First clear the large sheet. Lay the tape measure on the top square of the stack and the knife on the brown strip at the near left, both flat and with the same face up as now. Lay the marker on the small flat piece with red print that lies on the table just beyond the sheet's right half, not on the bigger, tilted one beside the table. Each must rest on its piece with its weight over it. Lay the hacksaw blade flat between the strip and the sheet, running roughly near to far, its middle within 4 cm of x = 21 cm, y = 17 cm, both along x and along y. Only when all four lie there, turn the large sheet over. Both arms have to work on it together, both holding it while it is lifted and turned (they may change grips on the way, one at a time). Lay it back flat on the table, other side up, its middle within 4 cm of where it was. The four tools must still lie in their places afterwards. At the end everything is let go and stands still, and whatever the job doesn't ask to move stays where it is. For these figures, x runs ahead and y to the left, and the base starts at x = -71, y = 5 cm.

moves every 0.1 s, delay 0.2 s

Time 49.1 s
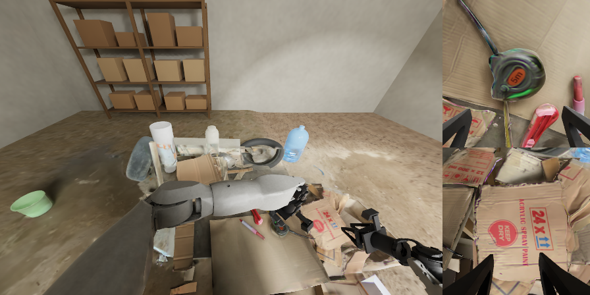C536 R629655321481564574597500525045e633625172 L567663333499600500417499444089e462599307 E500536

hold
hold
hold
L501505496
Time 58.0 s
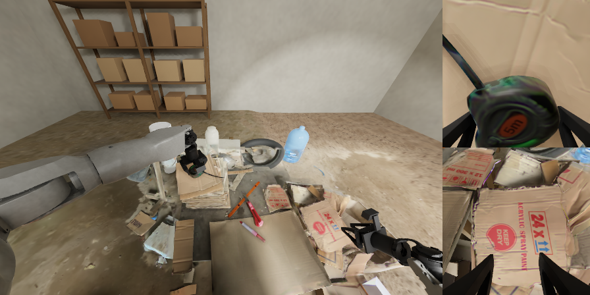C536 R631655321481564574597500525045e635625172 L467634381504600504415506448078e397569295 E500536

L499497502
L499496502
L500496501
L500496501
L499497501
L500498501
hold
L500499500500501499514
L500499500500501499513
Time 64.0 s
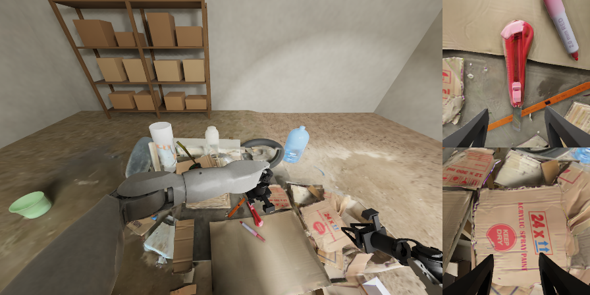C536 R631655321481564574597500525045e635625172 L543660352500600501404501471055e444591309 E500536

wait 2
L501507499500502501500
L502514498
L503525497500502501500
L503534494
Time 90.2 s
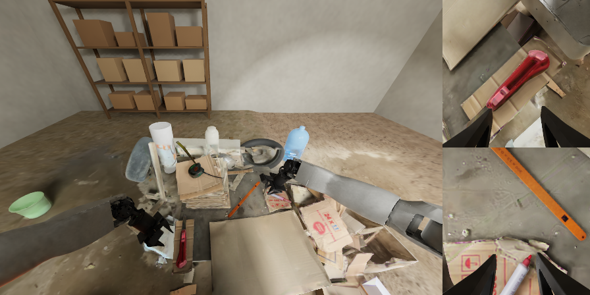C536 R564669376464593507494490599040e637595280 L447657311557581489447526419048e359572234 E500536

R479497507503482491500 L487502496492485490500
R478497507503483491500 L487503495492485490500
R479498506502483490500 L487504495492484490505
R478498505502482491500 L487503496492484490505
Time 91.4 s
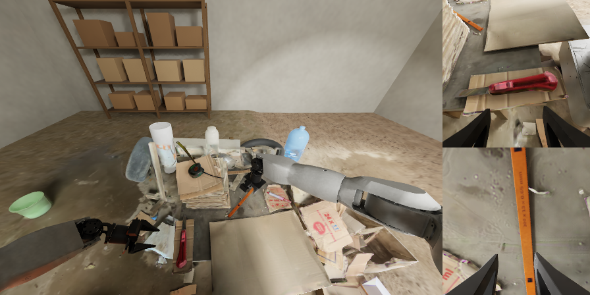C536 R545672379495600499434498575036e614590299 L437655310585552511506511401052e356565221 E500536

R493499502501494497500 L493502497495490493500
R495502500500495497500 L492503496495490494500
R498501500 L492505495495493496500
R500498502 L494503497496494496500
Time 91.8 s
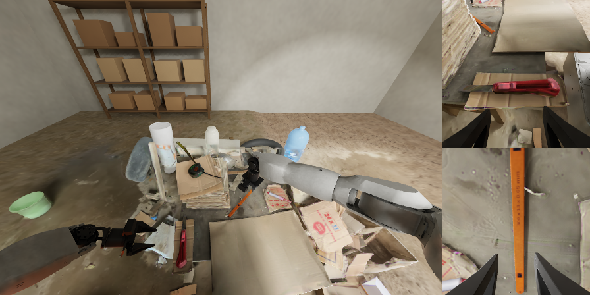C536 R542671380500600500428500569036e611591300 L435654310587545518518505402052e355564220 E500536

R502498502 L496503498498496498500
R502498502 L498504496
R502498502 L499503497
R502498502 L499503498
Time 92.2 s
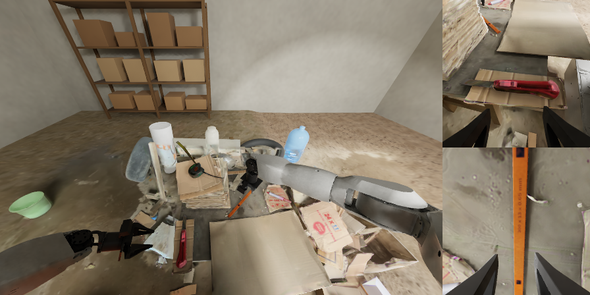C536 R542672379501600500426501568036e610591300 L433654310588542523525500403052e355563218 E500536

R502499501 L499503498
L499503498
L500503498
L500502498
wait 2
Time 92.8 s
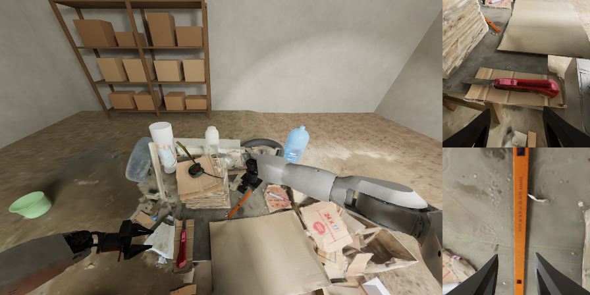C536 R542672379501600499426501568036e610591300 L433655310588543523525500403052e355563218 E500536

hold
R500502501
R500505501
R500506501
R498507500
R496508500
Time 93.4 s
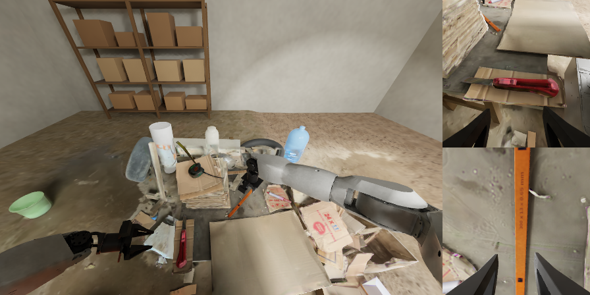C536 R543672380502600500427502568036e610591300 L433655310587543523525500403052e355563218 E500536

R497508500500500501500
R497509499e497510497
R498511499e497511496
R498511497
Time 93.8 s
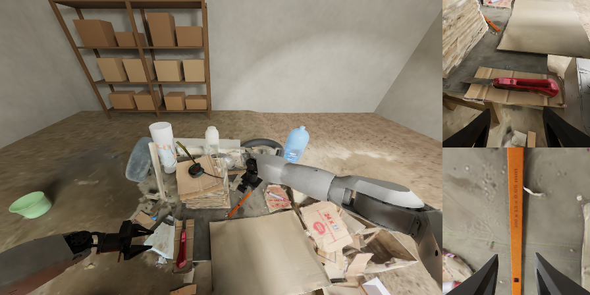C536 R542673381501600501427500568036e609592301 L433655310587543523525500403052e355563218 E500536

R498510497
R498510498
R499509498
R498510497
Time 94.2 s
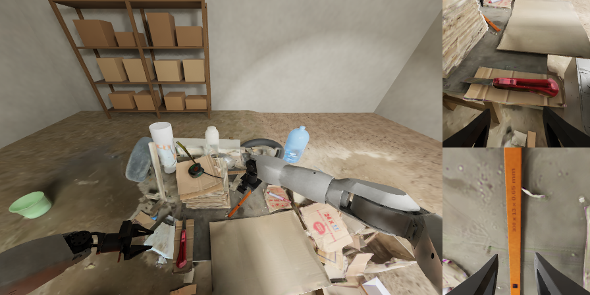C536 R542676382501600500427500568036e608594300 L433655309587543523525500403052e355563218 E500536

R499511497
R499510498
R499510497
R498510498
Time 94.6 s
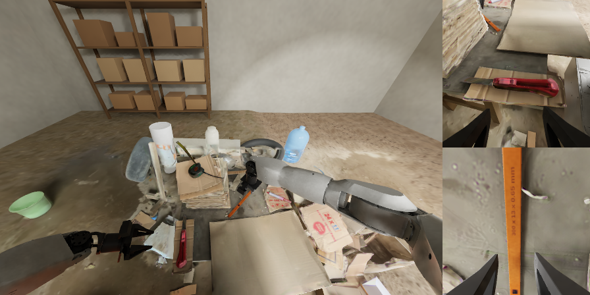C536 R542678382501600500427500568036e607595300 L433655309587543523525500403052e355563218 E500536

R498510498
R498510497
R499511497
R499510497
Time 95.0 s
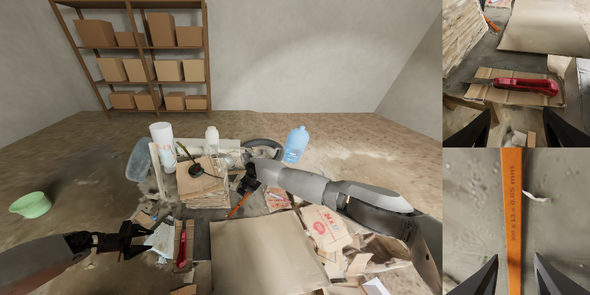C536 R542681382501600500427500568036e606596300 L433655309587543523525500403052e355563218 E500536

R499510497
R498511497
R500500500
R500500500
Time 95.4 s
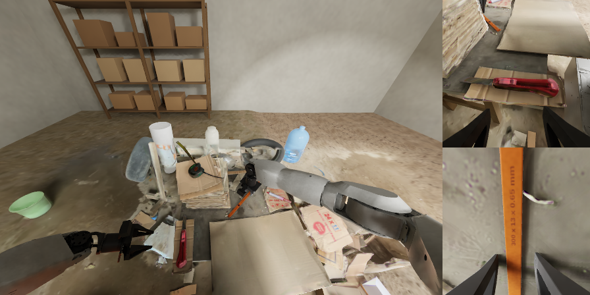C536 R542682382501600500427501568036e605597300 L433655309587543523525500403052e355563218 E500536

hold
R498502499
R498502499500500500464
R499502499500500500464
R499501500500500500478
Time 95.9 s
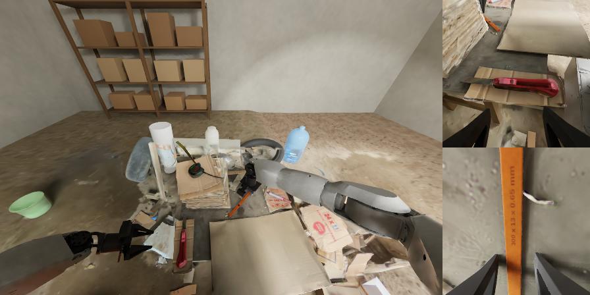C536 R542682382501600500427501568029e605597300 L433655309587543523525500403052e355563218 E500536

R500501499500500500487
R501501499500500500487
R501501499500500500487
hold
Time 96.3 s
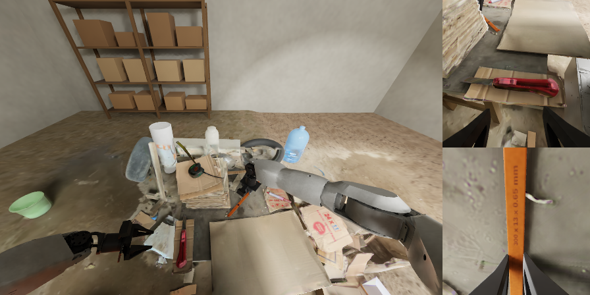C536 R542682382501600500427500568014e605597300 L433655309587543523525500403052e355563218 E500536

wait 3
R500498499
R500494499500499500490
R502486496500497500490
R505477496500496500490
R513475487500493499490
R518473481500491500490
R521474475500490500490
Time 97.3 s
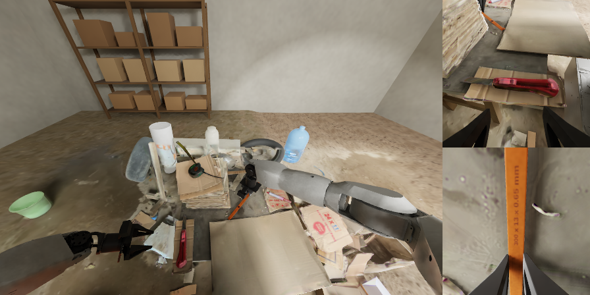C536 R542680378501600499423501564014e609596299 L433655309587543523525500403052e355563218 E500536

R517483485501495500490
R510490481501494499490e521500488
R504493472500492499490
R497494461499489501490
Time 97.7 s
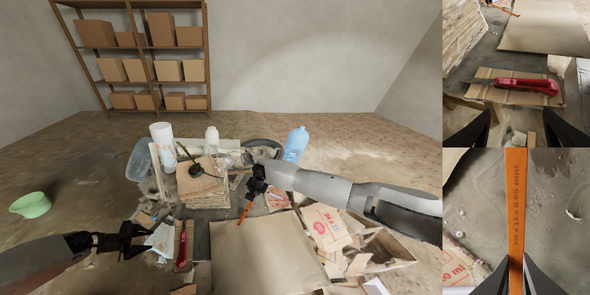C536 R548673370501600500417501556014e621592294 L433655310587543523525500403052e355563218 E500536

R501498473499493500490
R503499475500494499490
R502497472501493499490
R498496464501491500490
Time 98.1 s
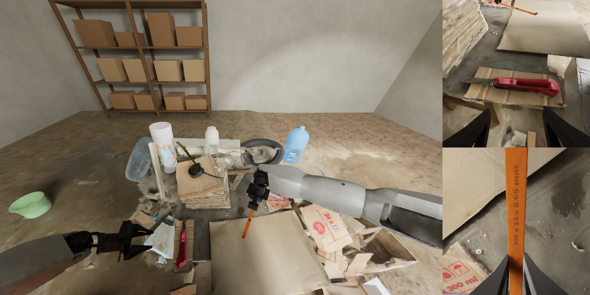C536 R547671358501600499411501546014e627592290 L433655310587543523525500403052e355563218 E500536

R499497476500494500490e511505488
R500499475500494500490e511507487
R500500470500492500490
R498498462500490500490
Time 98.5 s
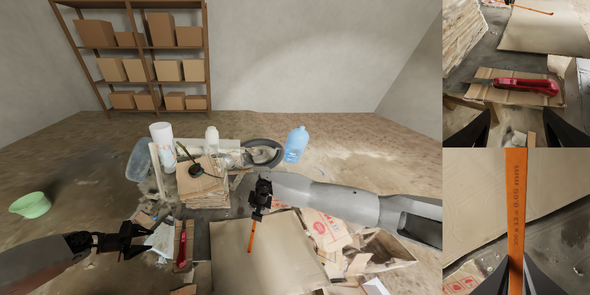C536 R546671347501600500407500537014e632592286 L433655310587543523525500403052e355563218 E500536

R500498476500494500490
R496498477500493500490
R492498473500490500490
R487496466500488500490e504510490
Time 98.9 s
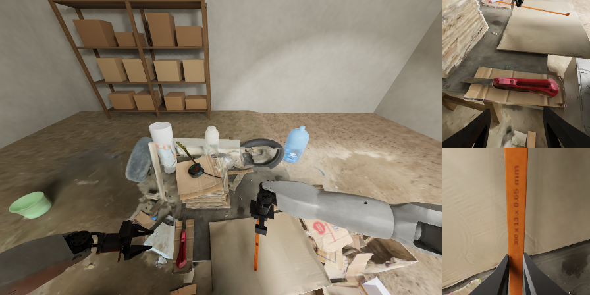C536 R545672335501600500404501527014e636594282 L433655310587543523525500403052e355563218 E500536

R492498476500492500490e502511491
R486502479500494500490
R478500481500494499490
R471497480501492500490
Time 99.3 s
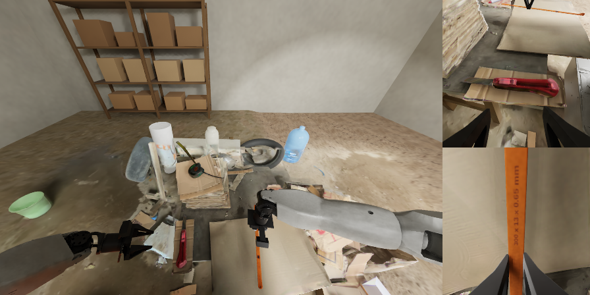C536 R540672325500600500401500514014e636597280 L433655310587543523525500403052e355563218 E500536

R475495487501494501490
R474496495501497501490
R469498498500498500490
R463499497
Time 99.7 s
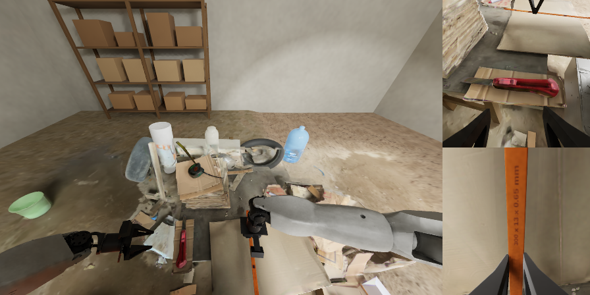C536 R531671318499600500400499506014e631599282 L433655310587543523525500403052e355563218 E500536

R470498497501498500490e477512510
R471498500501498500490e476511510
R470500502500498499490
R463498505500498499490
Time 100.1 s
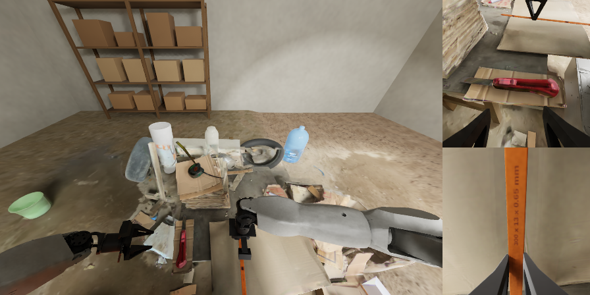C536 R520672317500600500400500503014e622603287 L433655309587543523525500403052e355563218 E500536

R469496503
R470496502501498501490
R468497504
R463498506501498500490
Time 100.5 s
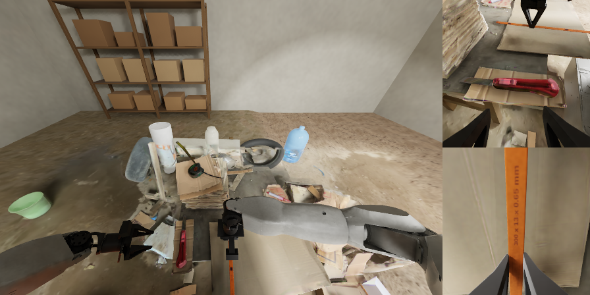C536 R508673317500600500400500500014e612606291 L433655309587543523525500403052e355563218 E500536

R471496503
R470495503
R468496505500498500490
R464497507
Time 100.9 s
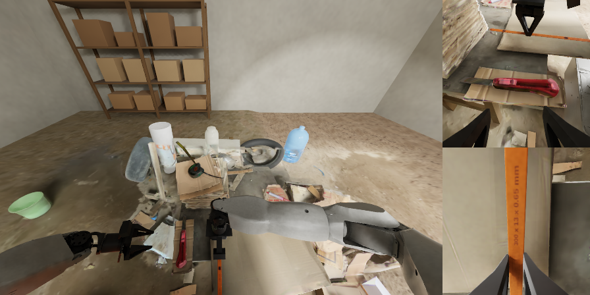C536 R497673317500600500400500498014e602608294 L433655309587543523525500403052e355563218 E500536

R470495503
R475500502501498500490e477497508
R480506503e480498506
R484508506501499499490
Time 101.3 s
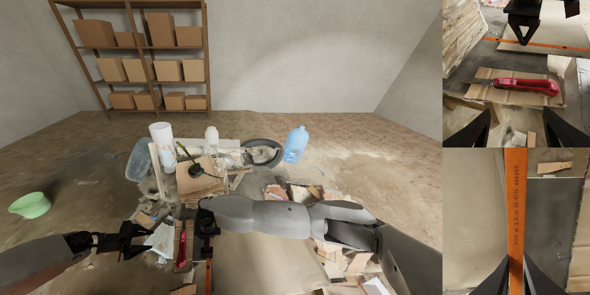C536 R485673318500600500400500496014e591610297 L433655309587543523525500403052e355563218 E500536

R486504505
R490505503
R494505503
R498506503
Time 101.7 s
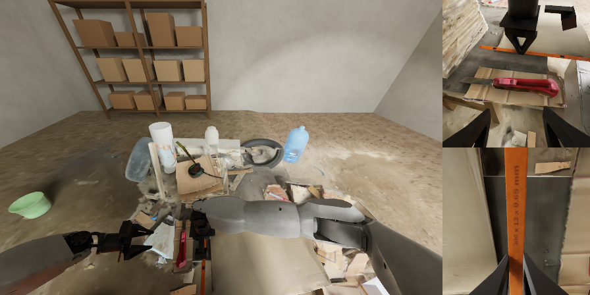C536 R481677319501600500400501495014e586610298 L433655310587543523525500403052e355563218 E500536

R499506502
R500506501
R499505501e498509494
R499505502e498509494
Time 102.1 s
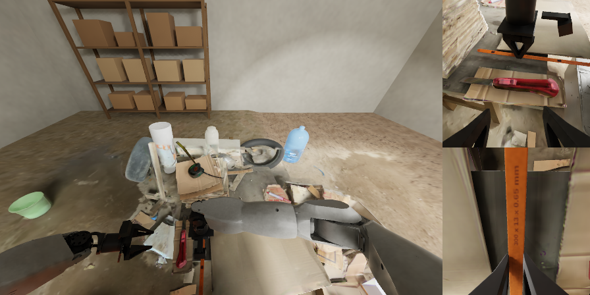C536 R480680320501600500400501495014e584611298 L433655310587543523525500403052e355563218 E500536

R499505500
hold
R500497502
R500497503
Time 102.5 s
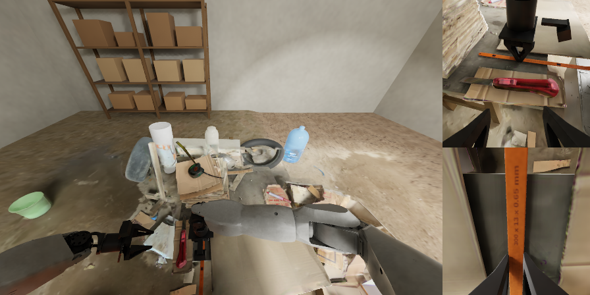C536 R479682320501600500400501495014e584613296 L433655310587543523525500403052e355563218 E500536

R500497503
R500498502
hold
R500499501500500500518
R500499501500500500518
R500499500500500500516
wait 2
